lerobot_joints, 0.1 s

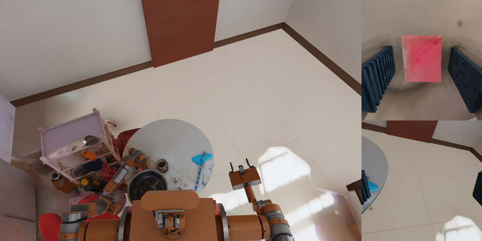R joints 70 -69 -85 -119 14 29 -9, 391 -382 258, 94 2 -35, 13 -95 29, 88. L joints -108 -89 124 -74 -11 88 -22, 475 275 12, 0 0 -100, -17 -99 0, 46. Camera -81 -42 1470, 55 1 -83, -3 -100 -2
{"right_j1.pos": 69.9, "right_j2.pos": -69.3, "right_j3.pos": -84.7, "right_j4.pos": -118.7, "right_j5.pos": 13.5, "right_j6.pos": 29.5, "right_j7.pos": -9.3, "right_grip.pos": 100, "left_j1.pos": -107.5, "left_j2.pos": -88.7, "left_j3.pos": 123.7, "left_j4.pos": -74.1, "left_j5.pos": -11.0, "left_j6.pos": 88.2, "left_j7.pos": -22.1, "left_grip.pos": 52}

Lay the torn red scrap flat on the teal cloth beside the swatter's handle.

{"right_j1.pos": 69.9, "right_j2.pos": -69.3, "right_j3.pos": -84.7, "right_j4.pos": -118.7, "right_j5.pos": 13.5, "right_j6.pos": 29.5, "right_j7.pos": -9.3, "right_grip.pos": 100, "left_j1.pos": -107.5, "left_j2.pos": -88.6, "left_j3.pos": 123.7, "left_j4.pos": -74.1, "left_j5.pos": -11.1, "left_j6.pos": 88.0, "left_j7.pos": -21.9, "left_grip.pos": 52}
